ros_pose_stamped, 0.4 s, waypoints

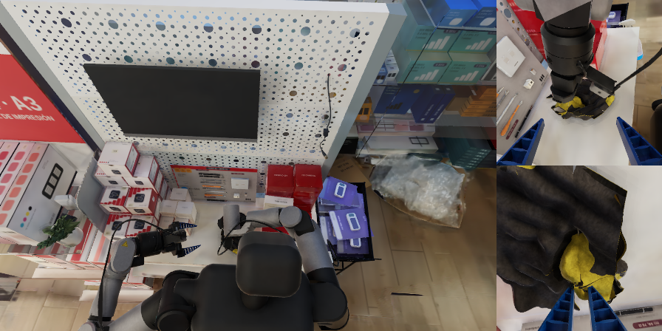R 377 120 57, 28 8 -96, 3 99 10, 14. L 250 244 248, 37 -79 -49, -93 -30 -22, 76. Camera -82 10 1336, 53 3 -85, 6 -100 0
right_pose: {position: {x: 0.3774, y: 0.1203, z: 0.0565}, orientation: {x: 0.024, y: 0.989, z: 0.046, w: 0.140}}
right_gripper: {position: 0.0136}
left_pose: {position: {x: 0.2497, y: 0.2436, z: 0.2476}, orientation: {x: 0.666, y: -0.550, z: 0.457, w: 0.213}}
left_gripper: {position: 0.0760}

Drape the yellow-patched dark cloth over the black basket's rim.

right_pose: {position: {x: 0.3763, y: 0.1203, z: 0.0448}, orientation: {x: 0.022, y: 0.989, z: 0.046, w: 0.138}}
right_gripper: {position: 0.0000}
left_pose: {position: {x: 0.2496, y: 0.2435, z: 0.2475}, orientation: {x: 0.666, y: -0.550, z: 0.457, w: 0.213}}
left_gripper: {position: 0.0768}
